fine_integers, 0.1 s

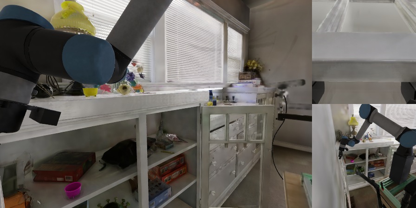R 543 571 265, 2 36 -93, -100 7 0, 85. Camera 193 554 421, 61 -79 -11, -79 -61 -2
54341,57095,26454,-19460,20795,3680,8490

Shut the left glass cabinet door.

54804,55438,26364,-20332,20306,3556,8500
